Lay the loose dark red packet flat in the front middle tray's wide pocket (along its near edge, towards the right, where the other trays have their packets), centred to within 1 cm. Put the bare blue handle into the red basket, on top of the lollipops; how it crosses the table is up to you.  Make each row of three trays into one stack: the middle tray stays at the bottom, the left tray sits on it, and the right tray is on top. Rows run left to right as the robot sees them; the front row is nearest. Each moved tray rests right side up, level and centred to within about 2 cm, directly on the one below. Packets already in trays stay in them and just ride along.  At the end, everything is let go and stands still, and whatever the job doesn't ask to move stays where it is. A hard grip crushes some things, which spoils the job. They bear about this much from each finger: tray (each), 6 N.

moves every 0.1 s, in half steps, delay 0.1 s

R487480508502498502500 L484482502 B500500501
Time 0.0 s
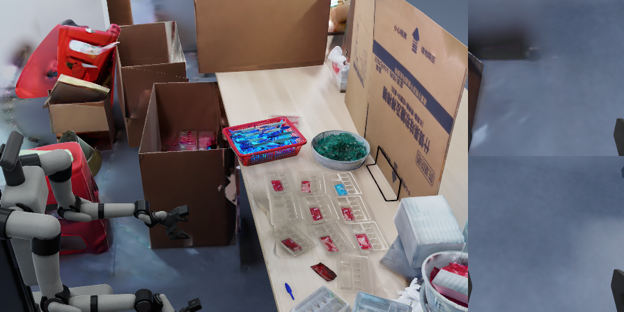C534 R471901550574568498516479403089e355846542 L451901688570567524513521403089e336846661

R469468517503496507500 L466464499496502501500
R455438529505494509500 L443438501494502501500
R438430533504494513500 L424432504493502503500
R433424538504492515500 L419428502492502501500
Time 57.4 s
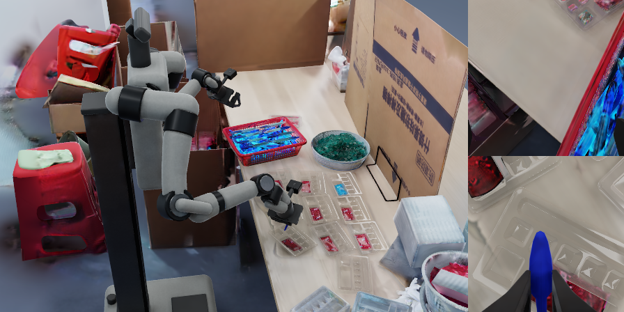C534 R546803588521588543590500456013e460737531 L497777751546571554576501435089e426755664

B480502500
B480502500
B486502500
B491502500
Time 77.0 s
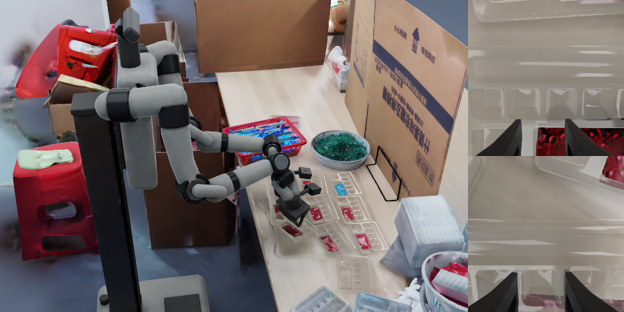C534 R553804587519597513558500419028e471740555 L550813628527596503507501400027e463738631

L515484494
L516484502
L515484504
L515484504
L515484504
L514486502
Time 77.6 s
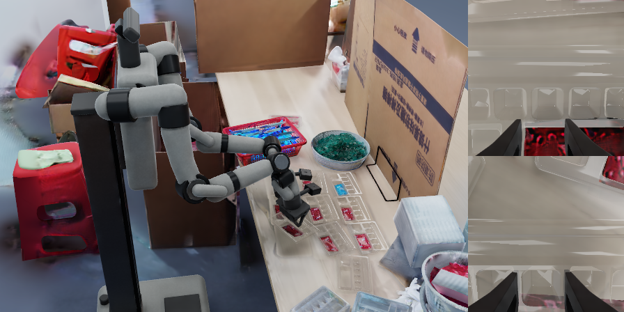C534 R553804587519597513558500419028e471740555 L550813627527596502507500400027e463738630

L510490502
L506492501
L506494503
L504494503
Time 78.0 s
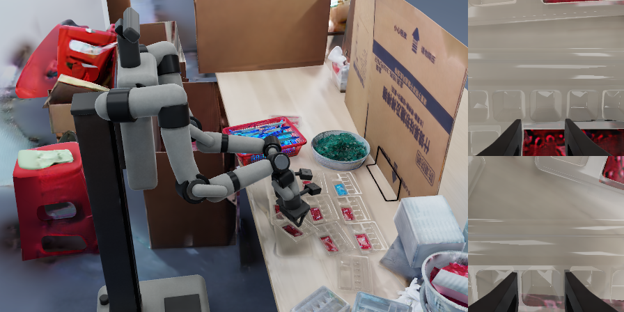C534 R553804587519597513558500419028e471740555 L550812627527596502507500400027e463737630

L504496501
hold
hold
hold
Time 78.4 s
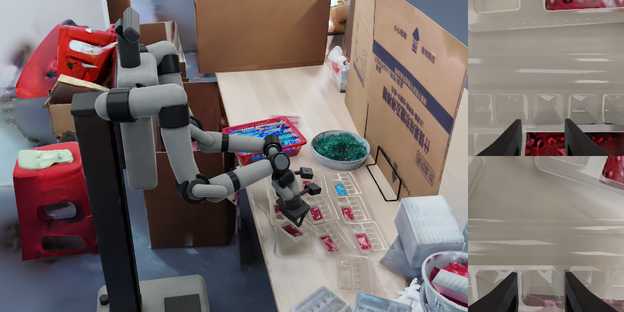C534 R553804587519597513558500419028e471740555 L551812627528596502507500400027e463737630

hold
hold
L497478508500500500526
L496456515500500500526
L490456539499502496516
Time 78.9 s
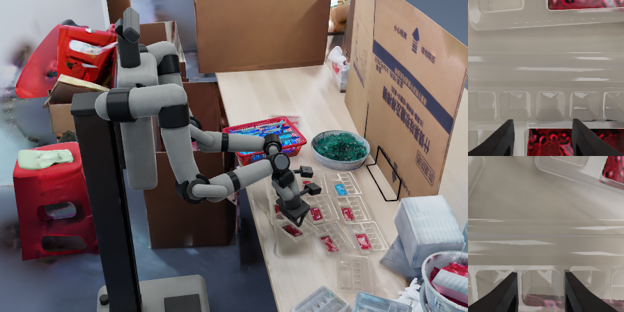C534 R553804587519597513558500419028e471740555 L551807629529596503508500400050e462739631

L481474556499504494500
L466496574503502496500
L462500573502504498500
L469490566501504494500
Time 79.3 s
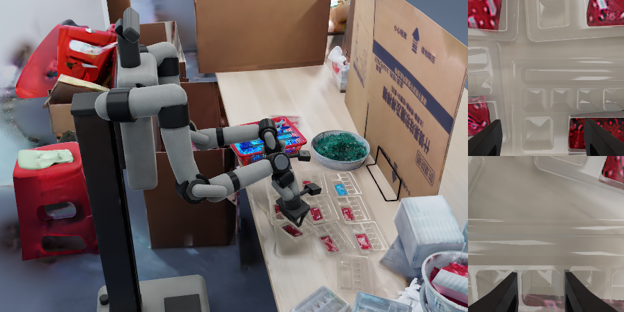C534 R553804587519597513558500419028e471740555 L549801641534594501506499400051e456744637

L475484569501504492500
L481494542
L478498539500504500500
L479494541498504498500
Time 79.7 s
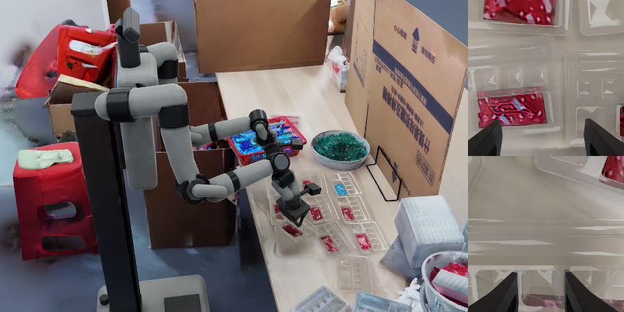C534 R553804587519597513558500419028e471740555 L546798651538592501504499400051e451749646

L482488550
L481496542500502498500
L485494528
L488494522
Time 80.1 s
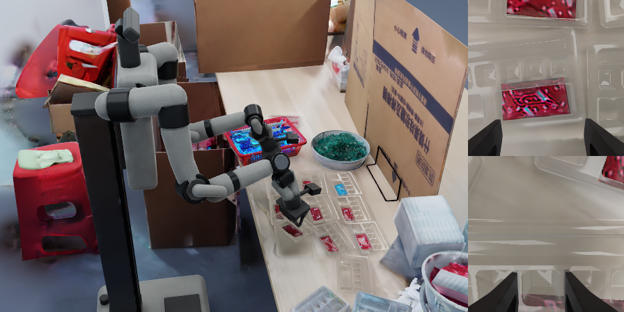C534 R553804587519597513558500419028e471740555 L544795659542591501503499400051e447750652

L489498520500500500500
L491498517
L492498515500502498500
L492498513
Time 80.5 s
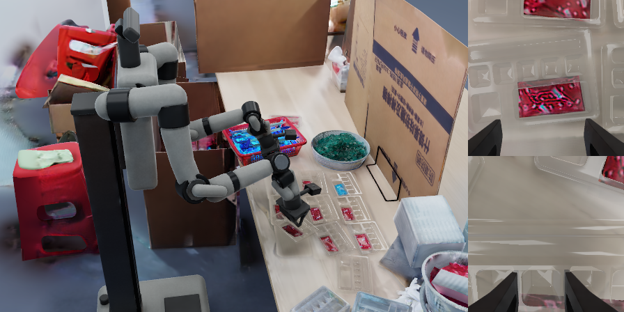C534 R553804587519597513558500419028e471740555 L543795662542591501503500400051e446751654

L492498513
L492498511
L493498505
L493500503
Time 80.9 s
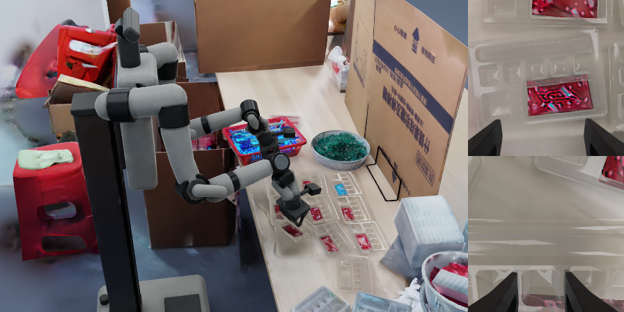C534 R553804587519597513558500419028e471740555 L543794665543590501502500400051e445751656

L494502499
L494504499
L494502499
L494502499
L496500499
hold
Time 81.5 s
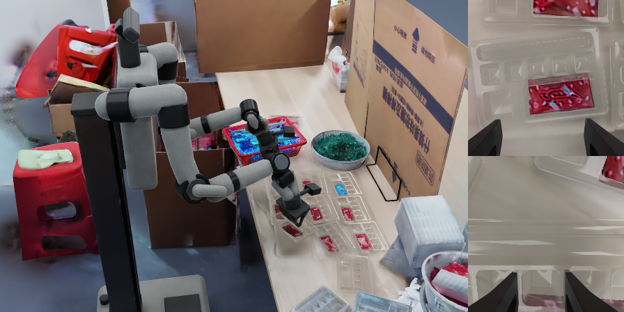C534 R553804587519597513558500419028e471740555 L542794665543590501502500400051e446751656

hold
L510520502499496506500
L519540505498490514500
L528550504499488516500
L538532502500490510500
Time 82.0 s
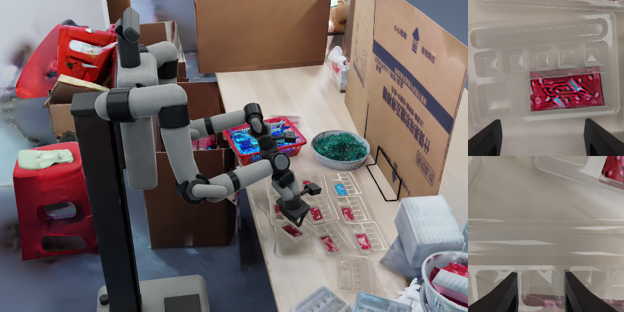C534 R553804587519597513558500419028e471740555 L543803666534594501507499400051e450749655

L534526503501492508500
L524522504501492506500
L518514501501496504500
L516512499
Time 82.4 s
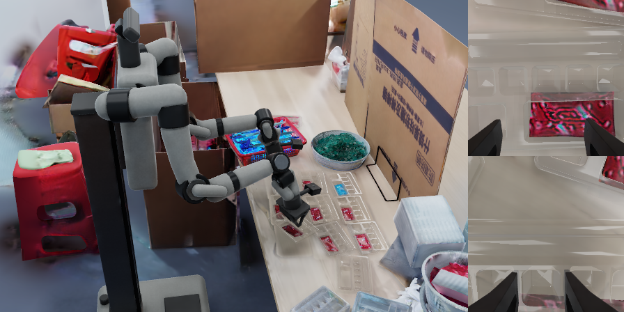C534 R553804587519597513558500419028e471740555 L547809666528596502512498401051e458745652

L514510502
L510510504
L510510504504498501500
L510508504
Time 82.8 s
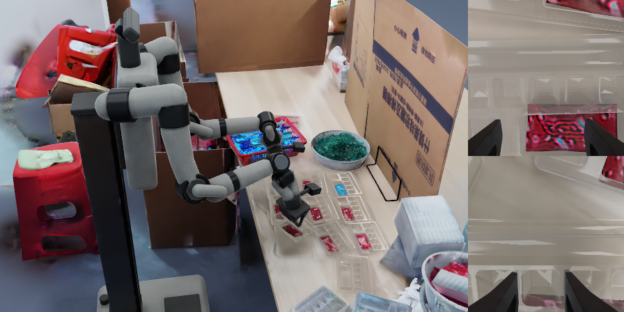C534 R553804587519597513558500419028e471740555 L548812667528596502513499401051e460743651

L512506500
L510506502
L508502501
L506496503
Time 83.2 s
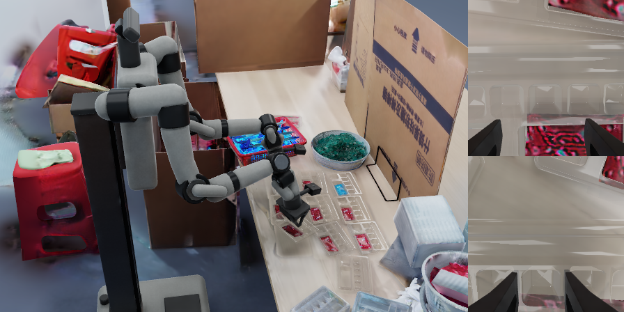C534 R553804587519597513558500419028e471740555 L549814666528596502513499401051e462742651

L506494503
L506494503
L504494503
L506494503
L504496501
L504496499
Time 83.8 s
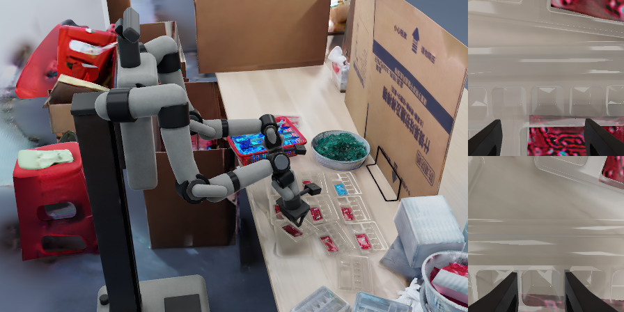C534 R553804587519597513558500419028e471740555 L550814667528596503513499401051e462742650

hold
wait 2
L504508499
L509514497
L509510497
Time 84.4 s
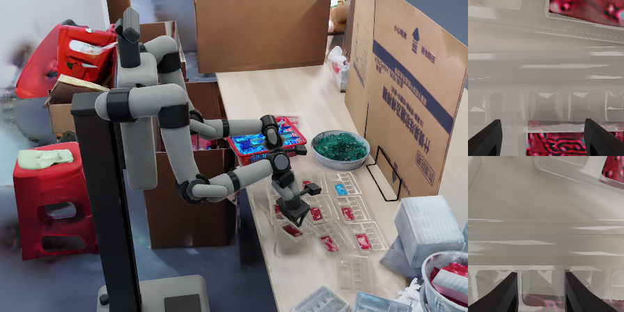C534 R553804587519597513558500419028e471740555 L550816666528596503513500401051e463741650

L510504500
L508506501
L506510501
L504510501
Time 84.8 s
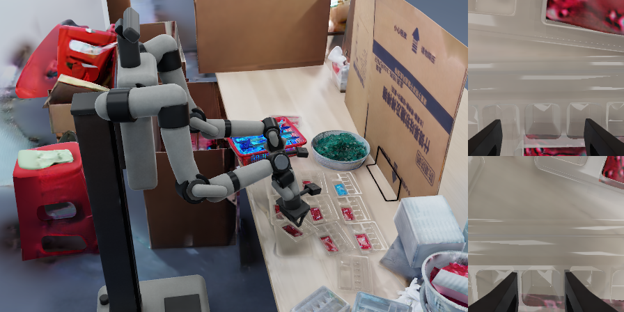C534 R553804587519597513558500419028e471740555 L552818666528596503513500401051e465739650

L504508501
L504504501
L502504502
hold
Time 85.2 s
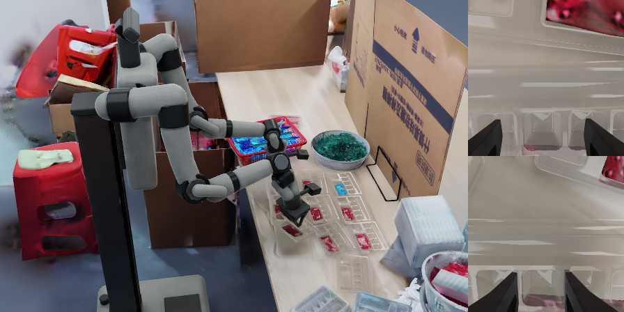C534 R553804587519597513558500419028e471740555 L552819666528596503513500401051e467738650

hold
hold
hold
L500498502500500502483
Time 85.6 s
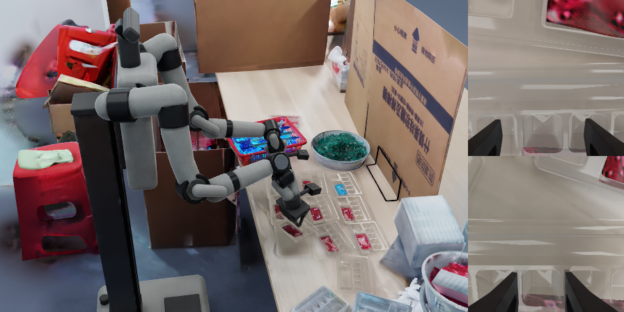C534 R553804587519597513558500419028e471740555 L552819666528596503513500401051e467738650

L500498500500500502483
L502496500500500500491
hold
hold
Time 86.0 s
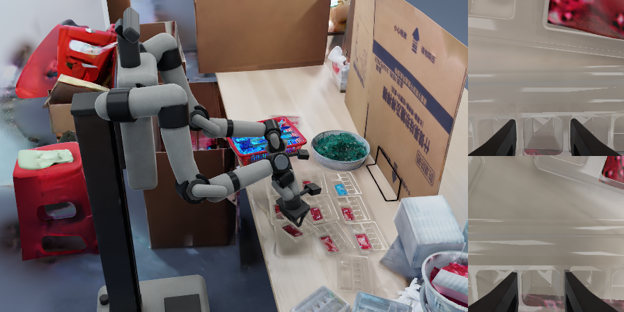C534 R553804587519597513558500419028e471740555 L553819667528596503513500401034e467737651

hold
L498500500500500500492
L498500500500500500492
L500498500500500500495
hold
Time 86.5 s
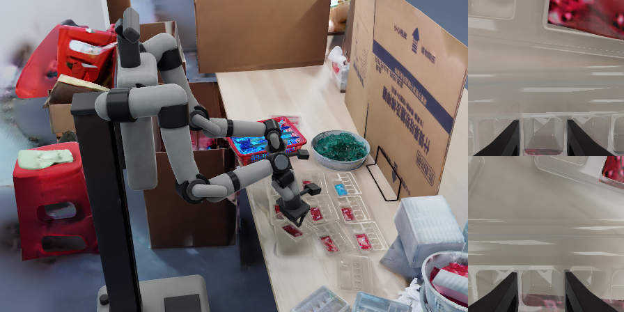C534 R553804587519597513558500419028e471740555 L553819667528596503513500401028e467738650

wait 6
L496484499
L494468499
L495452495
L489448492
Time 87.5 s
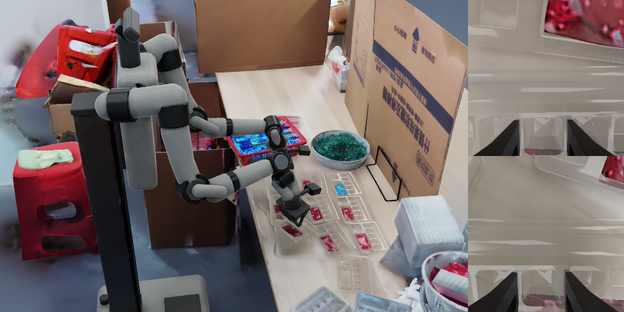C534 R553804587519597513558500419028e471740555 L553812666529596504513500401028e465739649

L489468466
L494490436498504500500
L491504426
L494508424498504502500
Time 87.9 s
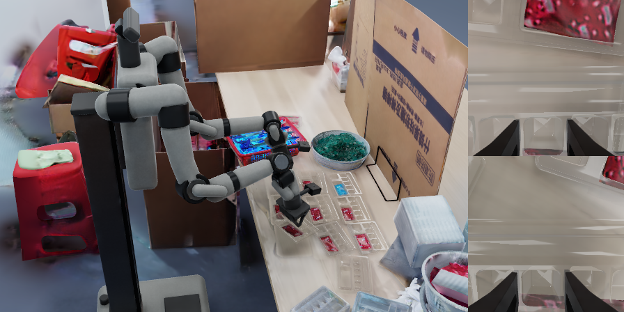C534 R553804587519597513558500419028e471740555 L551808657528596503511500401028e463741646

L499504429
L501508417498504500500
L497510441
L498510449
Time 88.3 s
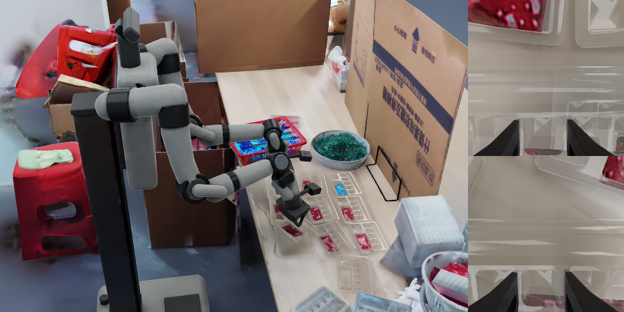C534 R553804587519597513558500419028e471740555 L552808644528596502510499400028e463740638

L500506447500502500500
L498510437
L500506449
L500506464500502500500
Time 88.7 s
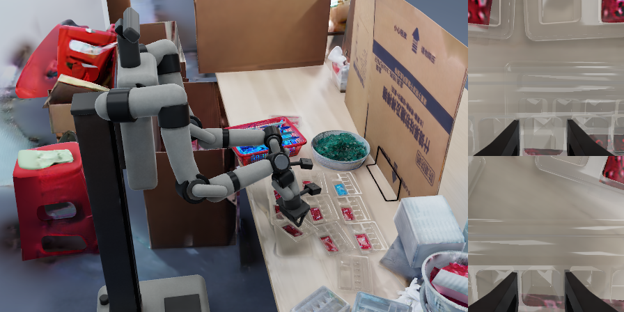C534 R553804587519597513558500419028e471740555 L552809636528596502509500400028e463739634

L499506469
L498506473
L498504477
L497502479
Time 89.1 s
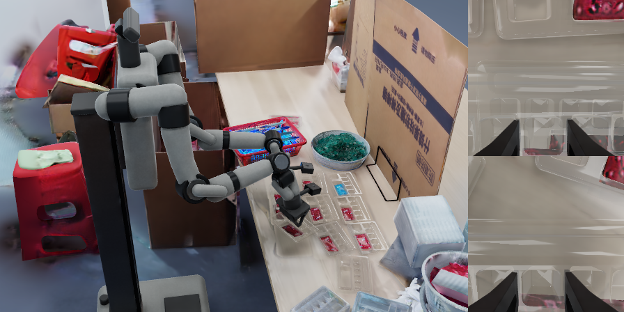C534 R553804587519597513558500419028e471740555 L552810632528596502509500400028e464738632

L499502480500502500500
L499504478
L499504480
L500502486
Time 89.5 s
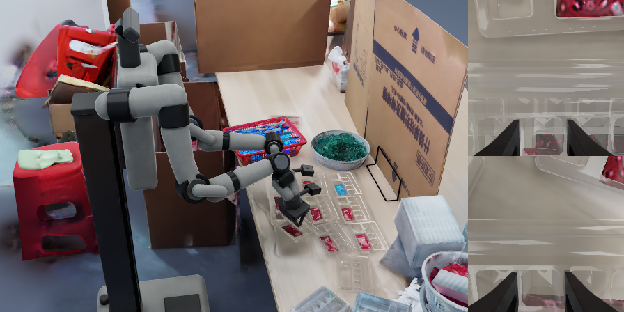C534 R553804587519597513558500419028e471740555 L552811629528596502508500400028e464737631

L497502491
L499502496
L498502498
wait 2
L503510494
L506518491
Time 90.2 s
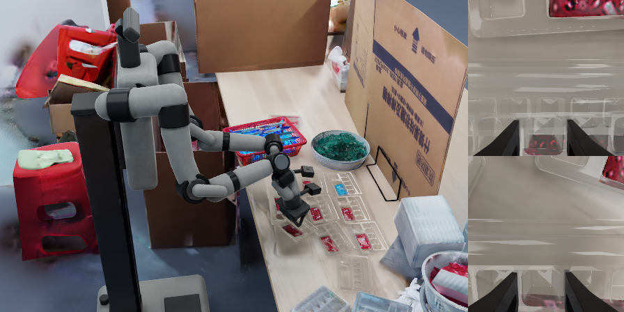C534 R553804587519597513558500419028e471740555 L552812627528596502508500400028e464737630

L503516494
L510500500
L508496499500500498512
L504496503500500500512
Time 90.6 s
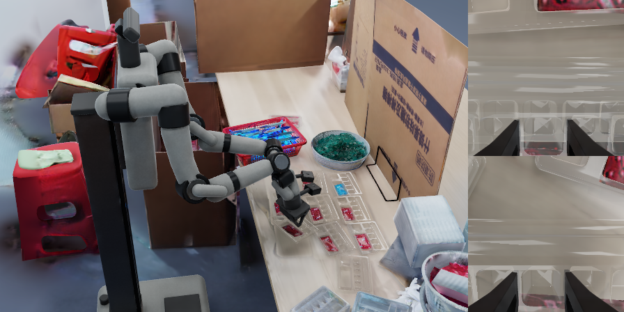C534 R553804587519597513558500419028e471740555 L552815626528596502507499400031e466736630

L504496503500498500508
L504496503
L502496500
L502496502
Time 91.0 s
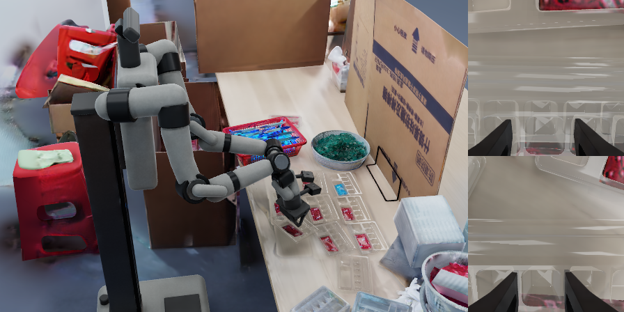C534 R553804587519597513558500419028e471740555 L552815626527596502508499400039e466736630

L496476501
L488458500
R499500518500508500500 L478452521498502498513
R500502536500516500500 L463468543498502498513
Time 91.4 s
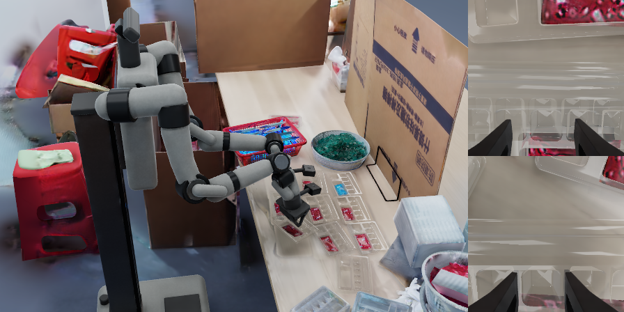C534 R553804588519597513557500418028e471740557 L553805627531595502507500400044e462738630

R502500539500514498500 L463490545500502500508
R495506544500516502500 L462504549500502500500
R495510548498522502500 L470498552497504495500
R496508564500526500500 L471494570499504494500
